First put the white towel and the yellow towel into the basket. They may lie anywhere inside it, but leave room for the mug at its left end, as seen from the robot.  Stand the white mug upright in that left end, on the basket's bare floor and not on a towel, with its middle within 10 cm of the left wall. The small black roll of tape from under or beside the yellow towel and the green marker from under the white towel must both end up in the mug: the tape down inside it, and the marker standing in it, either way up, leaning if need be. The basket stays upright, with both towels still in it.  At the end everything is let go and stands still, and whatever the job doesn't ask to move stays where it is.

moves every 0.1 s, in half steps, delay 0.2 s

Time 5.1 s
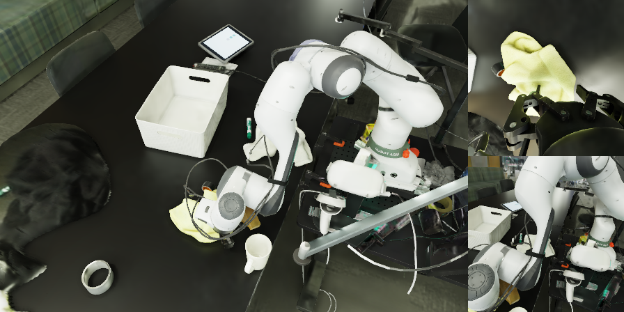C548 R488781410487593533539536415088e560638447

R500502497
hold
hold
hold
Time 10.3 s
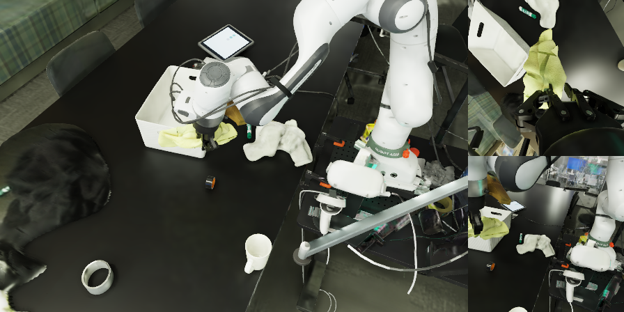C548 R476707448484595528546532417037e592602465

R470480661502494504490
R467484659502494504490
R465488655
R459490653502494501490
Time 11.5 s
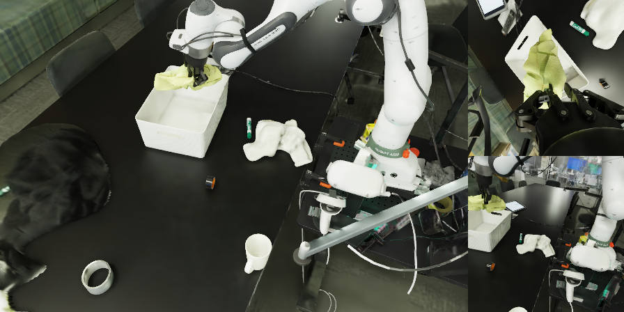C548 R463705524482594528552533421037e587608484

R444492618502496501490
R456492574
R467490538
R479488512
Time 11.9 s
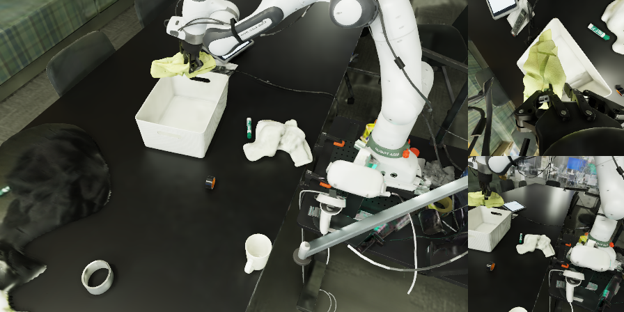C548 R457706544480594528553534423037e581615492

R486484502
R491482499
R496486499
R499494502
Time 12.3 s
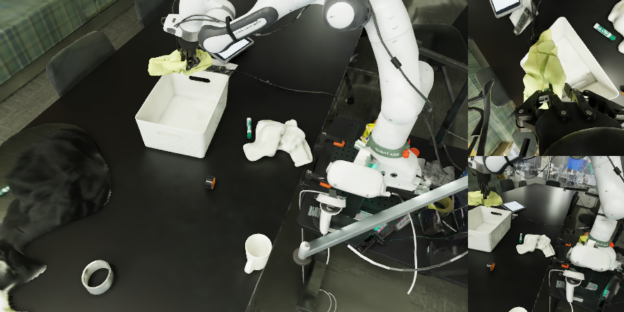C548 R454705547480594528554534423037e579618494

R502500504
R504504505
R502504504
hold
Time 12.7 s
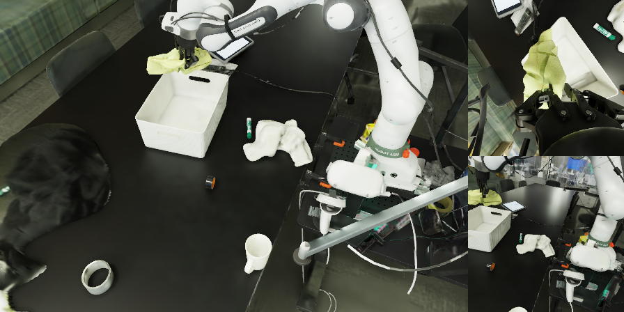C548 R454704547481594528554534423037e578618493

hold
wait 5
R514528498496504492490
R527558497492510484490
R532592496490512480490
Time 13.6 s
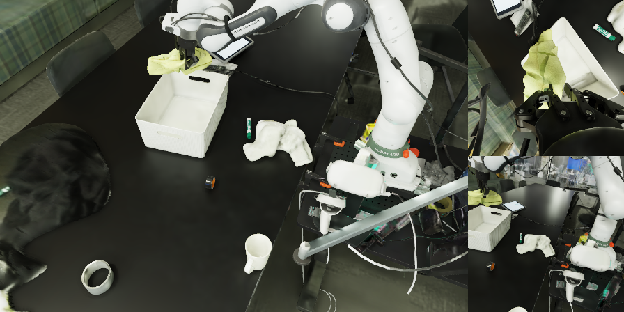C548 R454705547481594528554534423037e578619494

R527614497491512481490
R513626499495508489490
R504630501497508493490
R496628502501506498490
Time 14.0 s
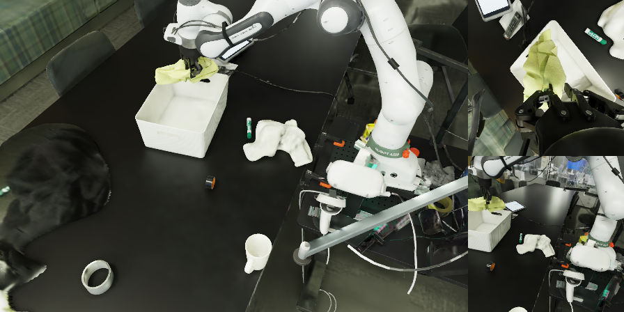C548 R458715547489596525554526420037e576621494

R492624504
R491624506503504502490
R491624506505504504490
R491616506505504504490
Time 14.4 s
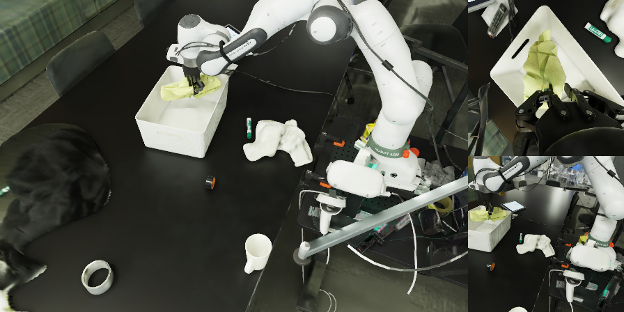C548 R460737546494597522554522419037e570630497

R490610507505504504490
R488592506505504504490
R487578508505504504490
R487548508505504504490
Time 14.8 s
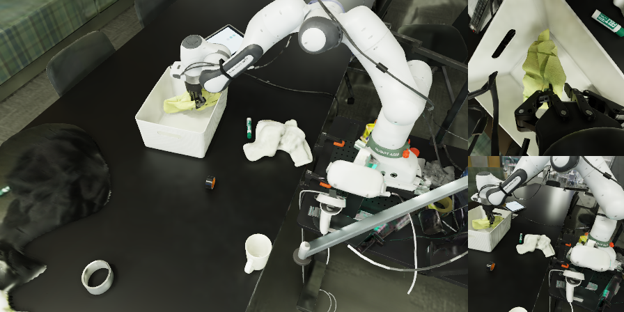C548 R461755546494597522554522419037e566638498

R488524506505502504490
R488508506504502505490
R489500505504502505490
R490500503504502505490
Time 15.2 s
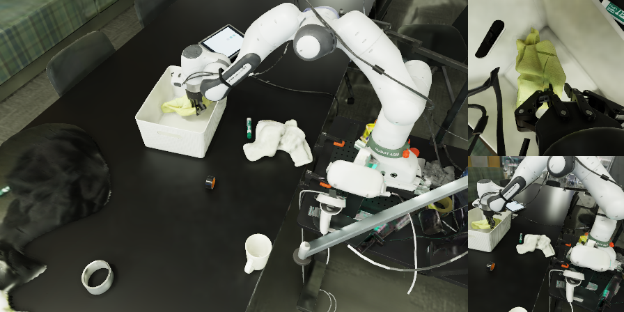C548 R461763546495597522554522418037e564643499

R490502503505502504490
R494504501
R496504499
R498504499
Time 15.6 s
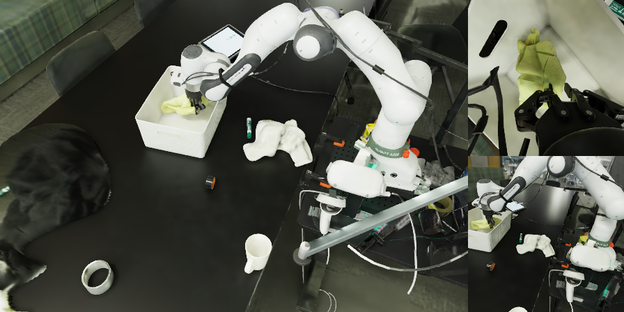C548 R459762547494597524553523419037e564643499

hold
hold
hold
hold
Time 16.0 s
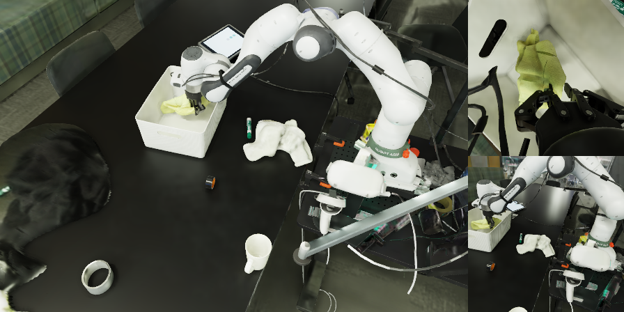C548 R459763547493597525552525418037e564644499

hold
R500500500500500500540
R500500500500500500540
R500500500500500500540
R500500500498500499540
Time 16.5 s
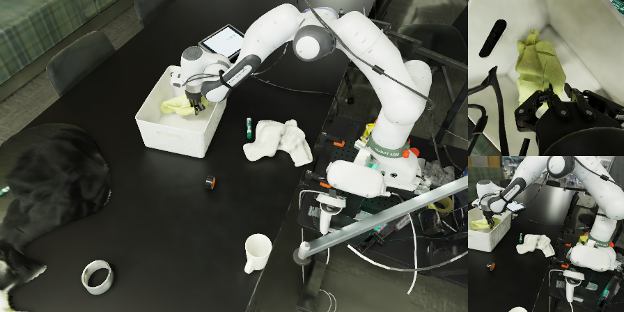C548 R459763547493597525552525418037e563644499

R500500500498500499533
R500500500498500499524
R503500500498500499515
R504500498498500499505
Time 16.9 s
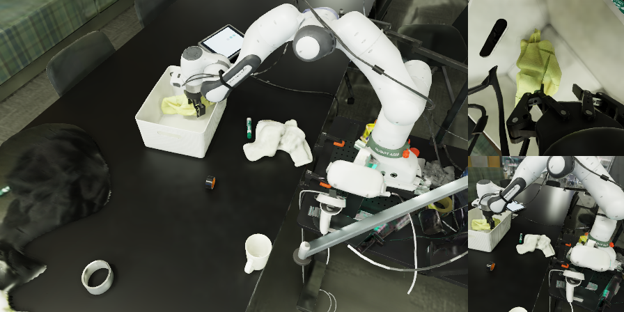C548 R459763547493597525552525419074e563644499

hold
hold
hold
hold
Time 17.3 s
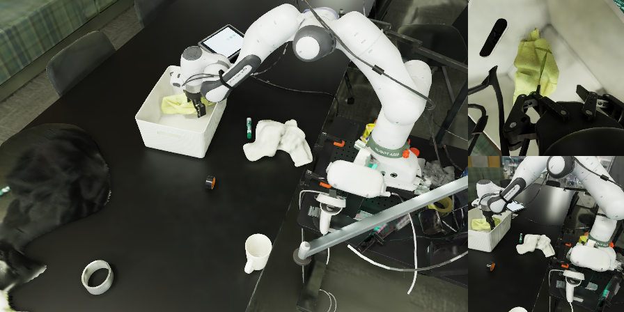C548 R459763547493597525552525418089e563644499

hold
hold
hold
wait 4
R500468500
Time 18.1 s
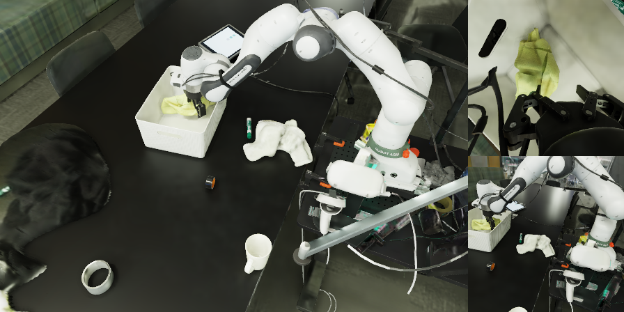C548 R459763547493597524552524418089e564644499

R500436500
R502388501498496499500
R503350500498494499500
R516328495495486496500
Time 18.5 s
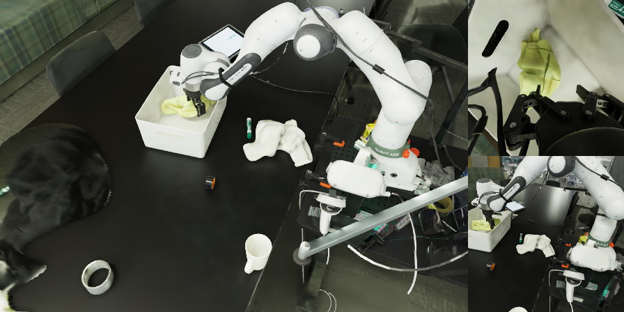C548 R458759547493597524552524418089e564642499

R529320487492478494500
R577364465489472492500
R623408446487468491500
R662466430490468490500
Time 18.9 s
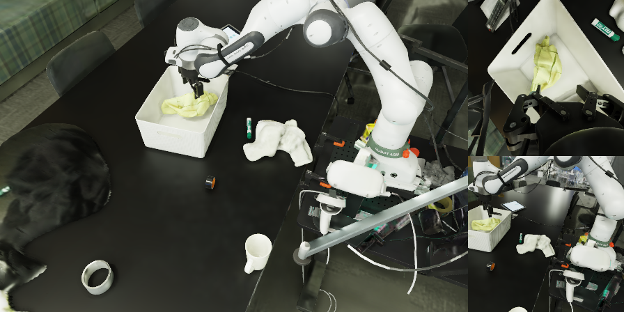C548 R458735547492598521559521422089e571631498

R685500419490470490500
R690520415492472494500
R693526415494472495500
R692530419492474497500
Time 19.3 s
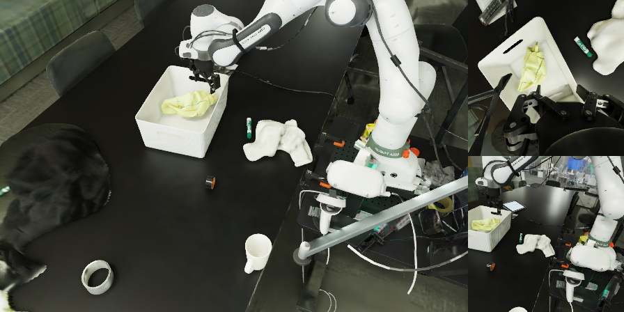C548 R475729538495599512571512431089e583616496

R688532421494474498500
R683534425494474498500
R679538427496474499500
R667536433494476501500
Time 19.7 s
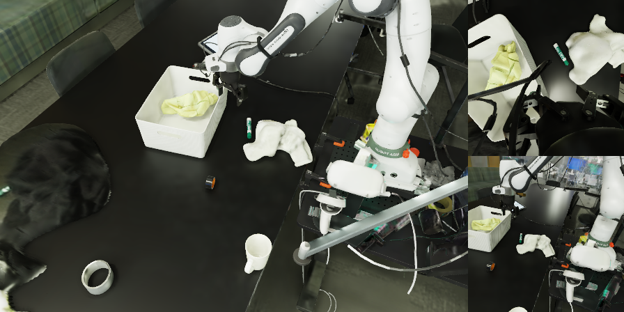C548 R500735526499600505581504442089e595605491

R656534438496478502500
R635526450498480503500
R617520458499484504500
R576506476502490504500
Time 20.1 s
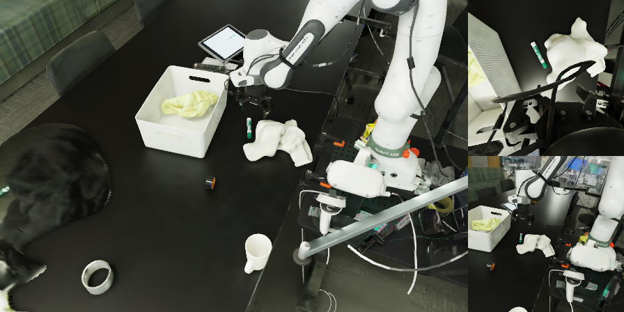C548 R524744514502600499588498453089e603599485

R542496493504496505500
R516488505505498506500
R504486508504500508500
R500488510504502508500
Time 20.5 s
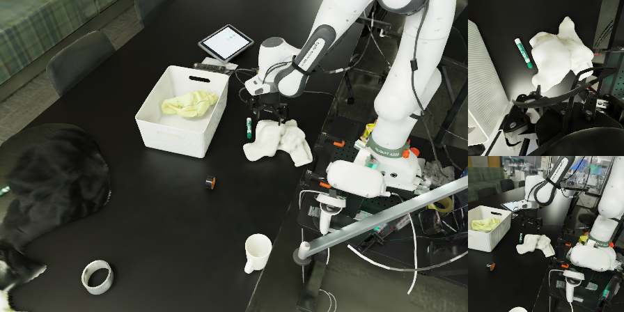C548 R536747509504600498591496459089e607597481

R500488510504502508500
R501490508504502505500
R502492504
R500496500
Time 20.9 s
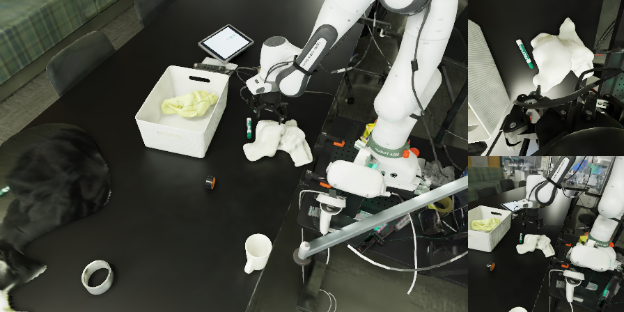C548 R536746510501600499591498458089e608596480

hold
hold
hold
hold
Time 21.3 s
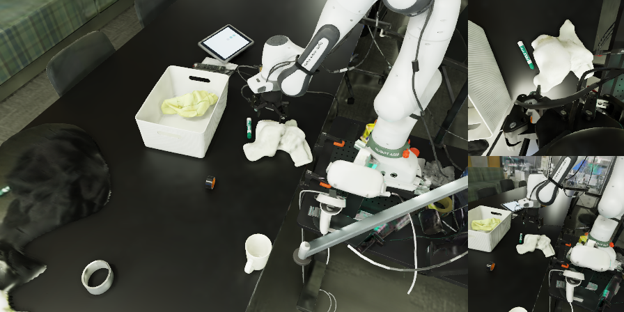C548 R536745510500600500591500458089e609596479

R497530498
R495558496
R495590496
R494612498
R494624498
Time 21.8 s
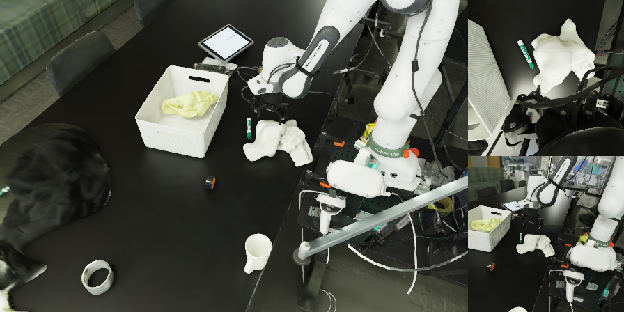C548 R536746510500600500591501459089e609596479

R491626499
R486612502
R484596505
R484580508
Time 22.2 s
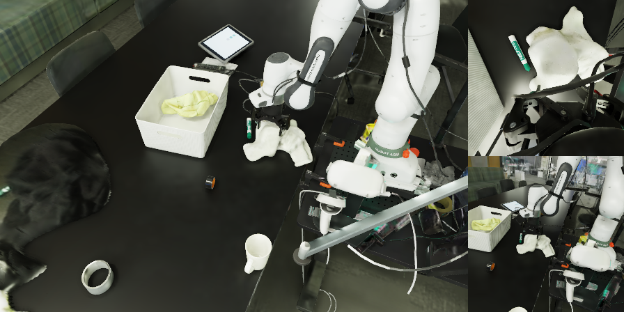C548 R537760509499600500591501459089e600602489

R486568509
R490550510
R493536510
R494526508
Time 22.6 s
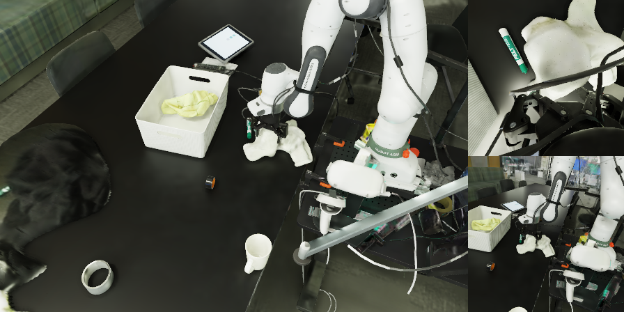C548 R536772509499600499591500458089e591609495

R496520509
R496518509
R497516508
R498512503
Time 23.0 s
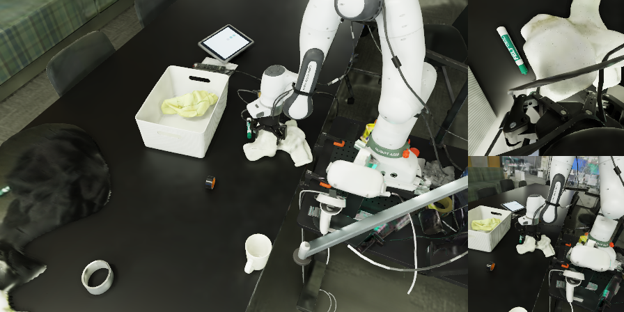C548 R535774509499600499591500458089e589611496

R499508502
hold
hold
hold
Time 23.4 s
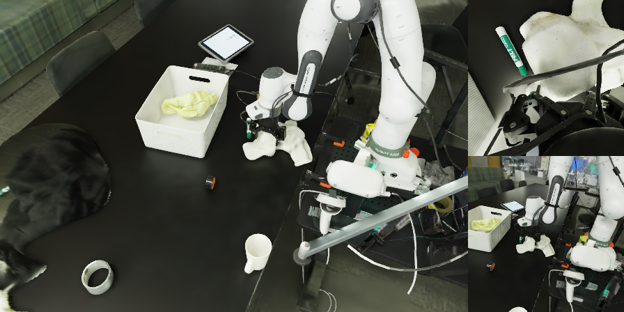C548 R535776510500600500591499458089e587612496

hold
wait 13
R500496500500500500460
R503496500500500500460
R503498500500500500460
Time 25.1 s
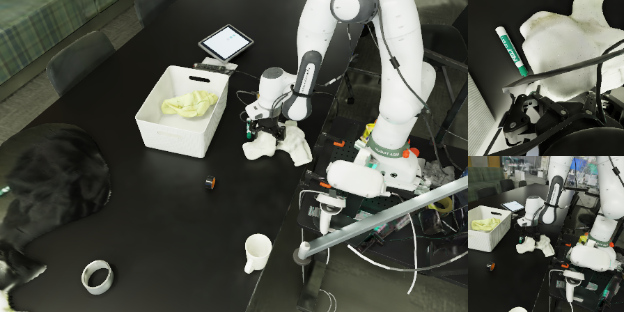C548 R535776510500600500591500458087e587613496

R504500498500500500460
R504502498500500500460
R504502498500500500460
R504502498500500500460
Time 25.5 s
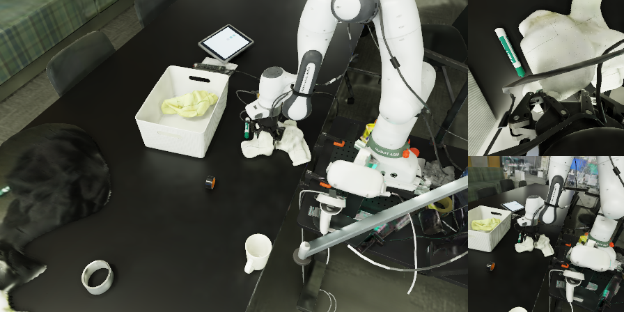C548 R535775510500600500591500458066e587612496

hold
hold
hold
hold
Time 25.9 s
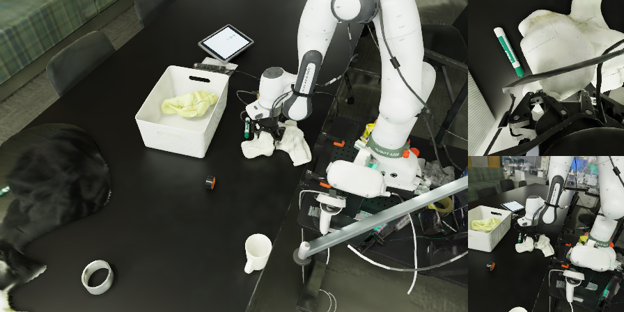C548 R535775510500600500591500458066e587612496

hold
hold
hold
hold
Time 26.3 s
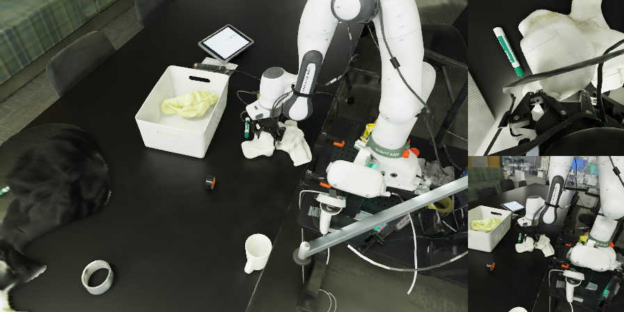C548 R535775510500600500591500458066e587612496

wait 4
R497468500
R497436500
R497392500
R502358501
R506332505500500500490
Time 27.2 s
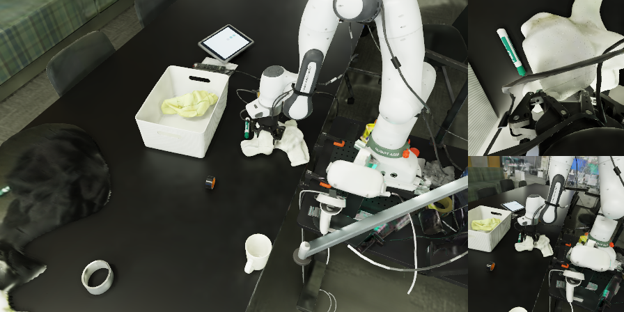C548 R535774510499600500591501458066e588611495

R510322507502502501490
R512320504503502502490
R512322501503502502490
R510324500503504502490
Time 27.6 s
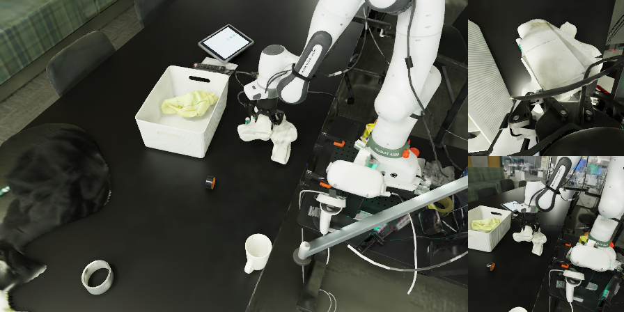C548 R531754511498600500589502455066e602600487

R506326499502504504490
R497330500501504506490
R483332500499504504490
R453344510498504506490
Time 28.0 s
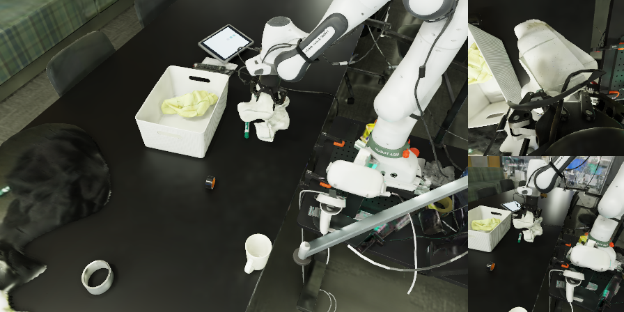C548 R532726513495600503586506450066e619593467

R426356520497504508490
R394392534494506508490
R370426547493510507490
R355464558492510504490
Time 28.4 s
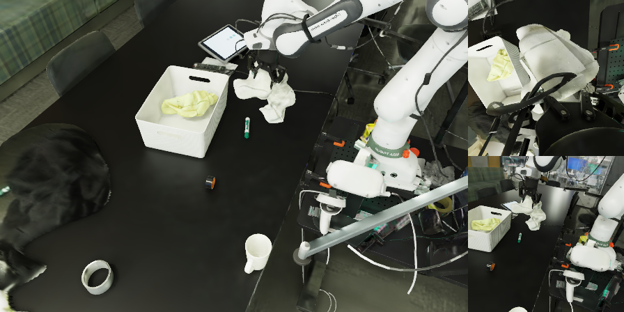C548 R526703516491599507584511447066e627592458

R342494568492508501490
R334512572492508501490
R328516573492508501490
R324516573490508503490
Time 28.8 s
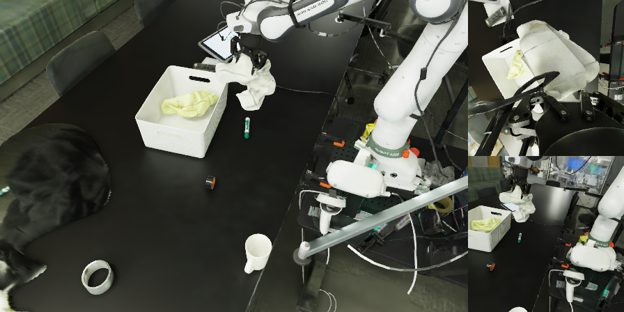C548 R511694523487599509581516444066e621592465

R324512570492508504490
R325510568492508504490
R326510569493508503490
R331512570493508503490
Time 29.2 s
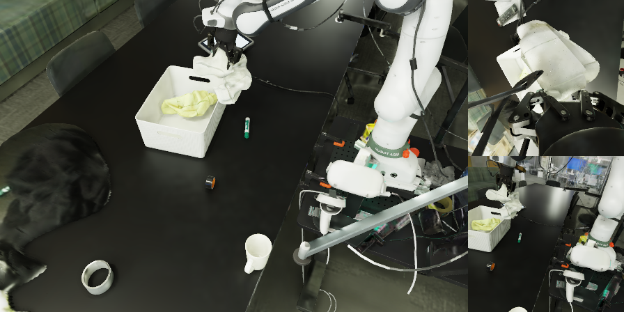C548 R490696534484598510578518440066e606598482

R335512571493508503490
R351514565493508503490
R368514560493508503490
R408514542494506501490
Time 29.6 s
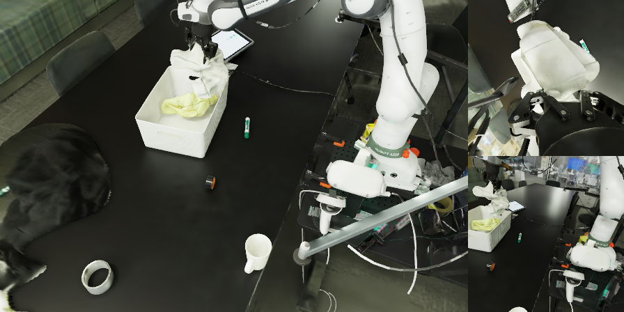C548 R468696544482598511575521437065e590609494

R441510527494502501490
R468508514
R483502507
R489502505
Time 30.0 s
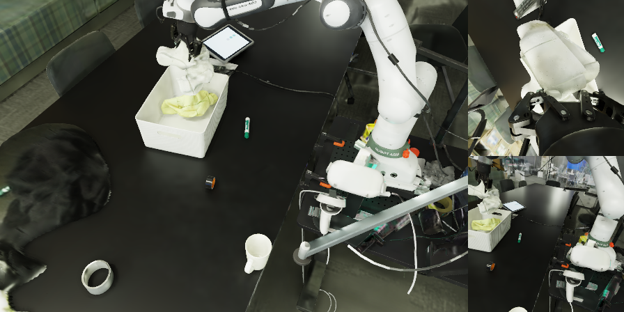C548 R453698550480597511572522435065e578622500

R493502503495500496490
R492504501
R492502501
R494500501
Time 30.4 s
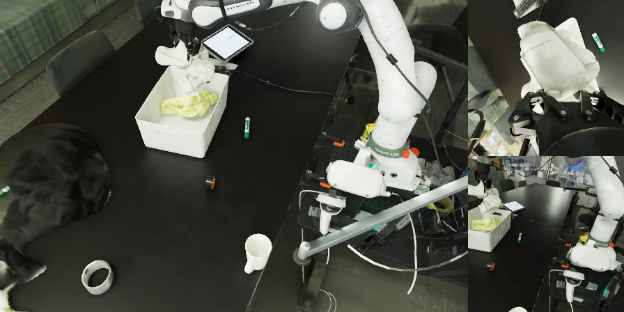C548 R452698551481598510572521434065e577624500

hold
hold
R501498496
R501498496
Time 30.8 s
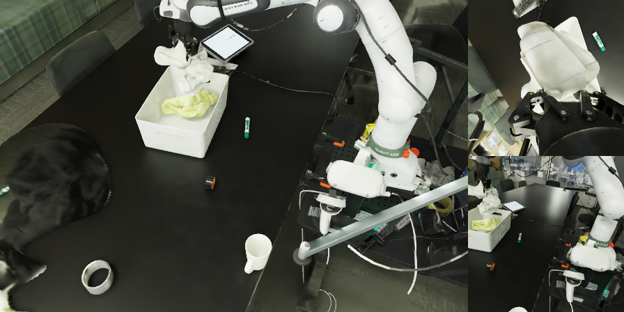C548 R451698552482598510572520433065e575626501

R501500496
R501500496
R502500497
R502500497
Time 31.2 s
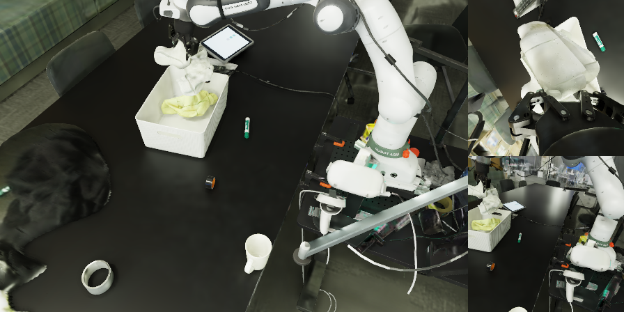C548 R451698551482598509572520434065e575626501

hold
hold
hold
hold
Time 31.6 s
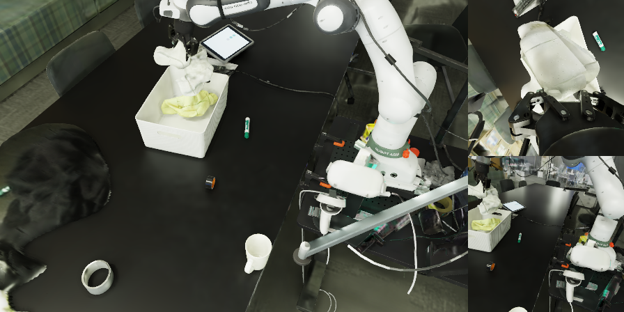C548 R451698551481598509572520434065e575626501

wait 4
R503534500
R503568500
R500602500
R495624504
R493634507
R493634513
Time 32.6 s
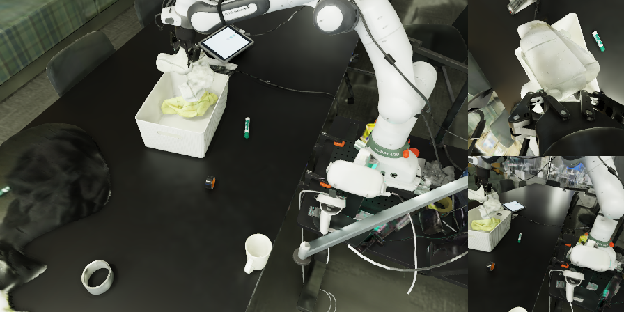C548 R452705550483598508573518434065e575627501

R492632514505502504490
R492630514508502503490
R492622514508502503490
R491616513508504503490
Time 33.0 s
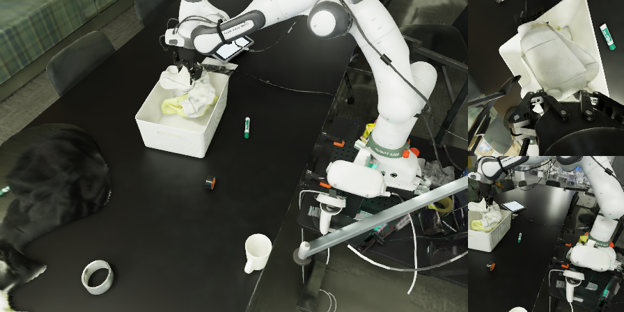C548 R453727549483598505573516434065e573633504

R488598513508504503490
R486582512510504503490
R485552511510504503490
R486530512510504503490
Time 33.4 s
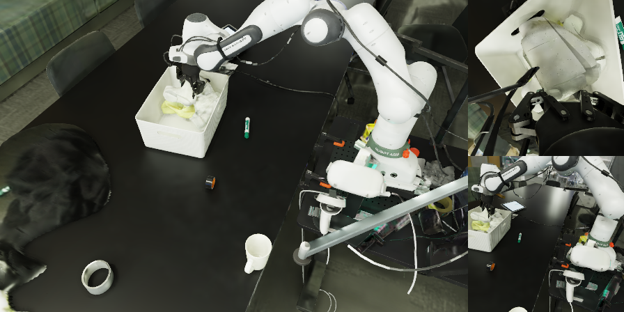C548 R453744550482598504573516434065e570639507

R489520515509504501490
R489518515509504501490
R489518512509504501490
R489518512509504501490
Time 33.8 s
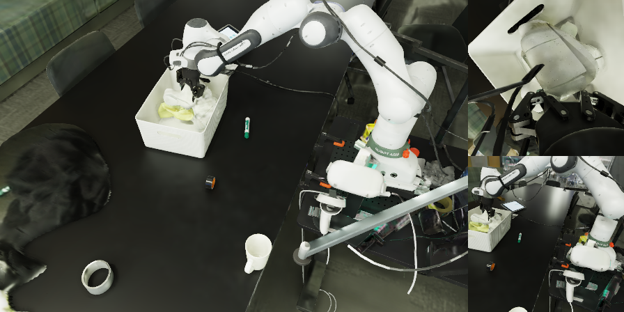C548 R453747550482598505573517434065e569641507

R490516507507502500490
R492514504
R495512504
R499510502
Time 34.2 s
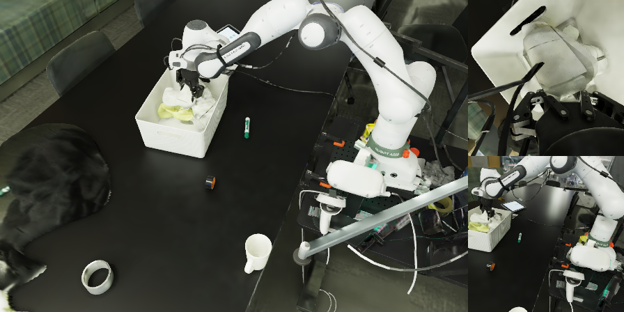C548 R452748551481598508572519434065e569642506

R502508501
R503506500
R504506501
R506506499
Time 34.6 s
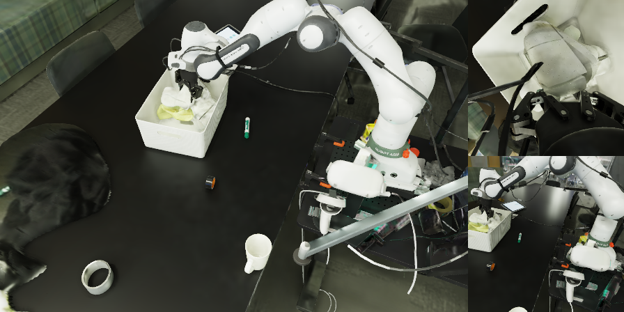C548 R451749551481598509572520434065e568643506

R506506499
R506506499
R506506499
R506506499
